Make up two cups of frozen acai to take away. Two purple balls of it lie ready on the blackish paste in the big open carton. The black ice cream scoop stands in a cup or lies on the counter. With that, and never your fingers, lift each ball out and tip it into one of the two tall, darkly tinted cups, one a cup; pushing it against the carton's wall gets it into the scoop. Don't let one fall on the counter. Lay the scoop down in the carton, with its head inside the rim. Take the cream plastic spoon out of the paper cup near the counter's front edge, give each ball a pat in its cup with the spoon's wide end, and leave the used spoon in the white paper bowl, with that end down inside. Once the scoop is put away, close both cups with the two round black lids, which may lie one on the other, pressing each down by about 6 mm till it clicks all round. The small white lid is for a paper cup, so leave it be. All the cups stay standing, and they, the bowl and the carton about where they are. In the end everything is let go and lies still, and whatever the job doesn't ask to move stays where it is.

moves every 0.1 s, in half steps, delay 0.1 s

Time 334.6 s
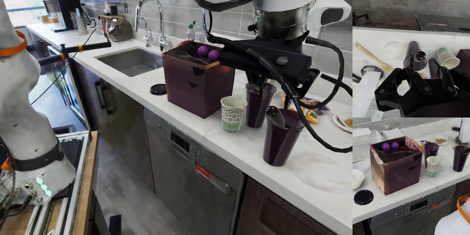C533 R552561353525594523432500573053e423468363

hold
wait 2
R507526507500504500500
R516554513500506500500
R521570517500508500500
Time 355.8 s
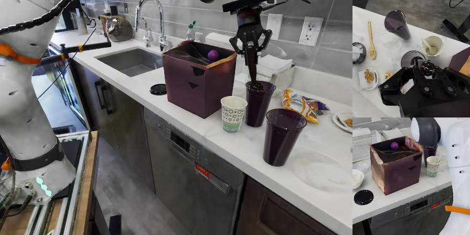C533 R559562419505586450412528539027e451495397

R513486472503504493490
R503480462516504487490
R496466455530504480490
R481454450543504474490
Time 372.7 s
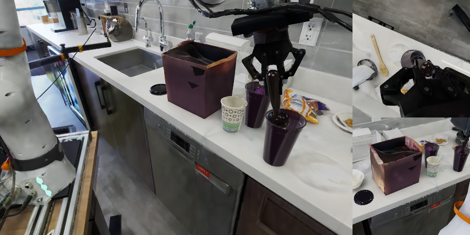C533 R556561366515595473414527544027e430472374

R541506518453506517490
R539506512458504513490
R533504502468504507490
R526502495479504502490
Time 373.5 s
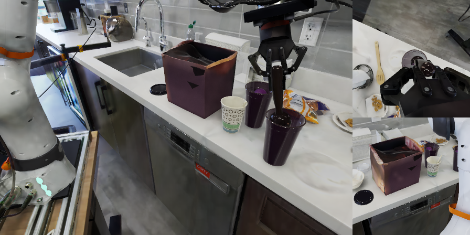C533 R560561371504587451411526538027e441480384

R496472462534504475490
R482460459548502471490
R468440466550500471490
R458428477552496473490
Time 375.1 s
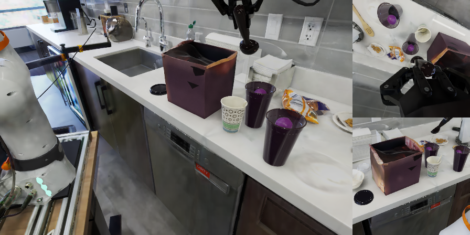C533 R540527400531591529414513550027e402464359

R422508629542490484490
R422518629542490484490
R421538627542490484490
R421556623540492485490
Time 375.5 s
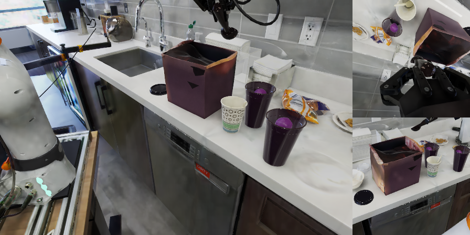C533 R529527424533578553411507546027e396464355

R427576604537494487490
R435588587533494488490
R452594551528496488490
R466596525522498490490
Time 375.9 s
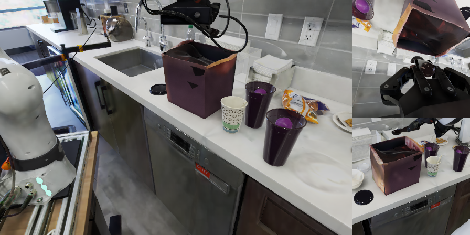C533 R520536441533566567410502542027e396465352

R483596499518500491490
R494598487513500491490
R501590483509502492490
R502584482506502494490
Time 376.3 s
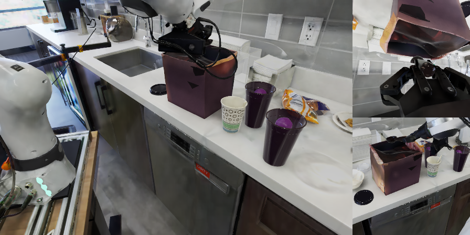C533 R517549444534555576409500541027e402465350

R501572487
R498564489
R497546492
R497532492
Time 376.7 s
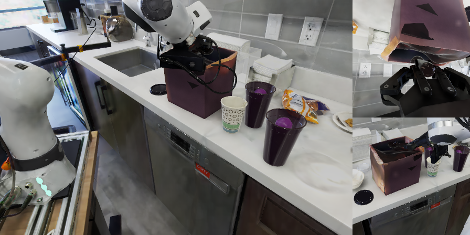C533 R518557443535553577409500541027e406465353

R497522492
R497516492
R499514491
R497514492
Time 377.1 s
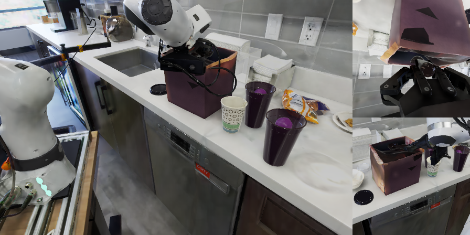C533 R518559443535553577409501541027e407465354

R496512493
R495508496
R494504499
R496502498
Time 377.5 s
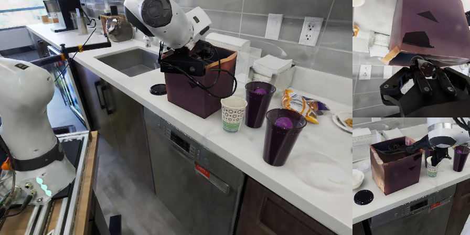C533 R518561442535553577409501541027e407465354

hold
hold
hold
hold
R500498500500500500521
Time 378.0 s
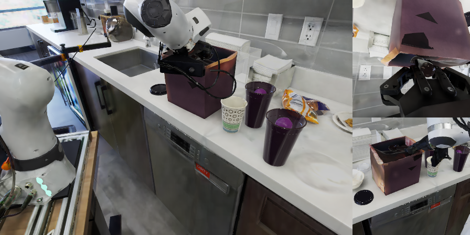C533 R517561442535554577409501541027e407465354

R500496500500500500521
R500496500500500500521
R499498498500500500513
hold
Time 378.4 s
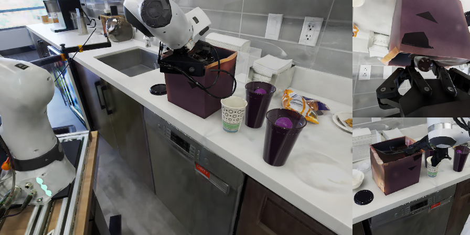C533 R517560442535553577409501541047e407465354

hold
hold
hold
hold
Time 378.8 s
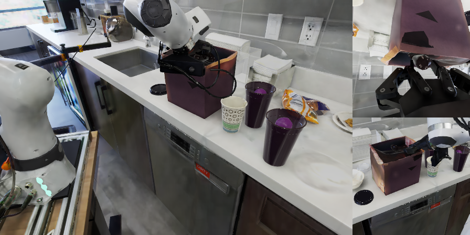C533 R517560442535553577409501541048e407465353

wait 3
R499476498
R501448497
R501434497491500504500
R499430496486502507500
R498440494477504513500
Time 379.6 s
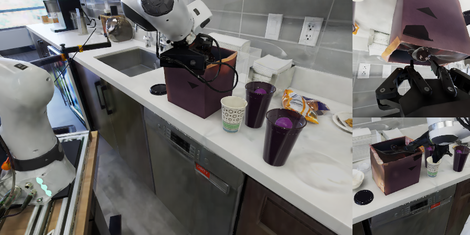C533 R517554442533557575408502539048e404465351

R497452492469506516500
R497460492463506520500
R497466492458506523500
R499466491456506527500
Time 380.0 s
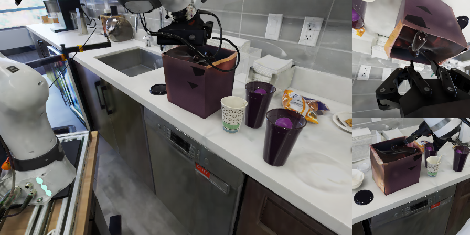C533 R516546440530571563408504539048e398465351

R503466486451506531500
R511476481455508530480
R520484479461512528480
R538508463473520528483
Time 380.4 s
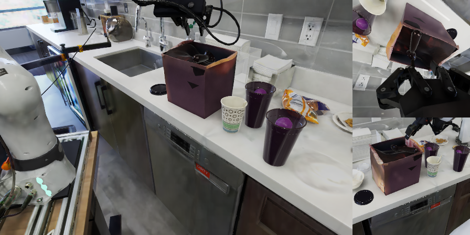C533 R514539437522586546408502540034e396464355

R550524450483526528494
R567542424495536532500
R580554403502544535500
R587562392507550539500
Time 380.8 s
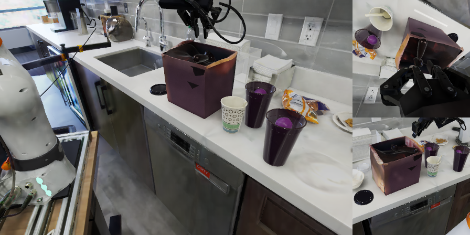C533 R520542429518590540414495551028e399464359

R590566390511552541500
R592572396512554540500
R593578402512554540500
R590586411512554540500
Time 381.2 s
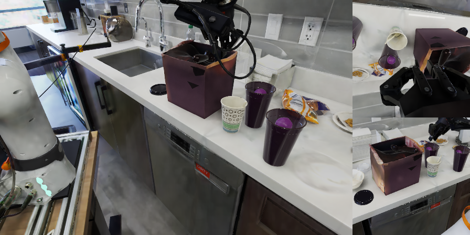C533 R531551409514590540432479570028e408465362

R590592418512554540500
R584594435513550537500
R577594449511544534500
R564584467510536529500
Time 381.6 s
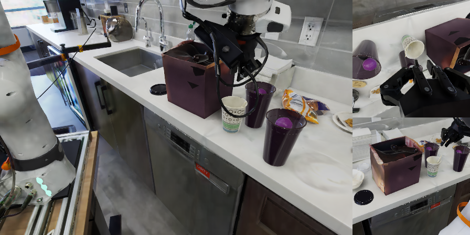C533 R541563395510590543457465583028e421468368

R556572479508530526500
R540546495508520519500
R529526504506512513500
R518510509504508509500
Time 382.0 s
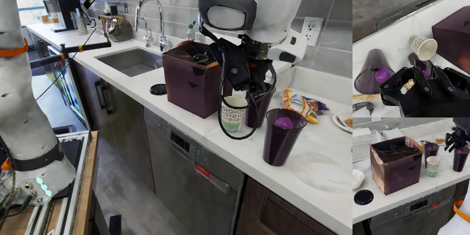C533 R547573389508589544471460587028e431472371

R512502511506506508500
R509502513504504507500
R508504512504504507500
R507506507503502505500
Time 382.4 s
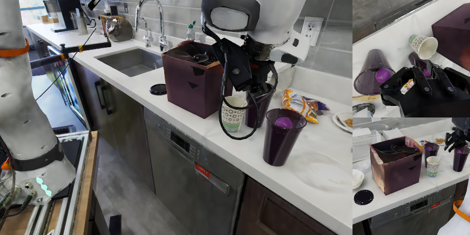C533 R548573390507589545474458587028e433473372

R508508504
R506506501
hold
hold
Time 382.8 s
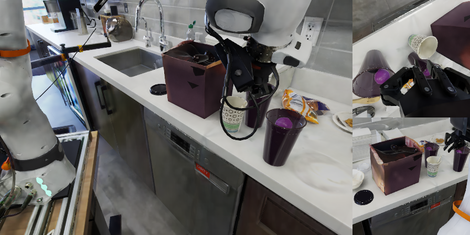C533 R549575391506589546475457587028e434474373

R498496501
R497496502
R496498501
R496498501
R496498501
R496498501
R496498501
R496498501
R498516511
R497534521
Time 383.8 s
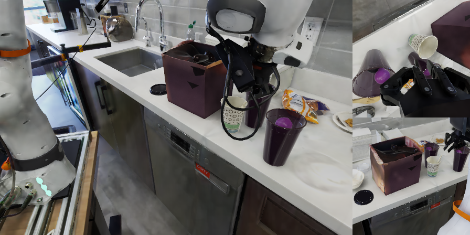C533 R550574391506589546475457587028e435474373

R499550527
R502562525
R508562519
R509558513
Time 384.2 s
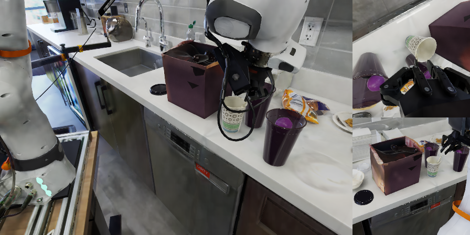C533 R548580396504588547476455586028e436475374

R511552509
R511548509497500495500
R511536505497500495500
R510526501497500495500
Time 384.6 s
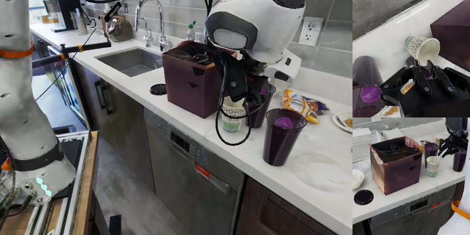C533 R549585398504588547477455586028e438477376

R509518496496498493500
R510514493496498493500
R510514493497498492472
R510514493497498492472
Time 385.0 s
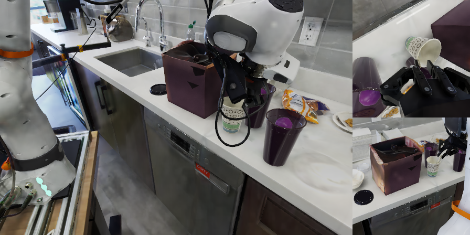C533 R549586398504588547477455587025e439477376

R507512496497500495475
R502510499498500497486
R501506502
R498506501
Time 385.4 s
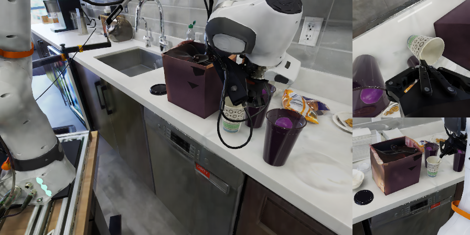C533 R550587398506589546476457587003e439477376

R497506499
R497504499
R497504499
R497504499
R496504501
R496504501
R496504501
R496504501
